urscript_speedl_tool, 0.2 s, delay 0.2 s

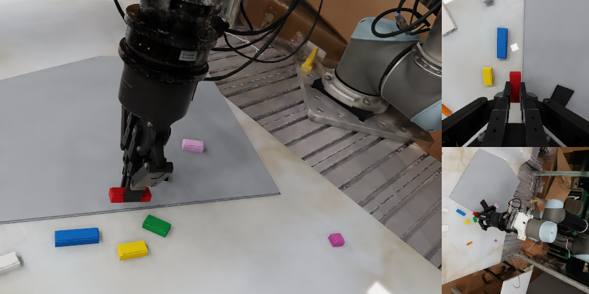R -13 373 364, -5 99 -12, -36 9 93, 15. Camera 427, 16 61 78, 97 -25 0

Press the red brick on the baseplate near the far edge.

speedl(in_tool([0.056, 0.018, 0.009, 0.01, 0.04, 0.05]), a=5)
rq_move(254)
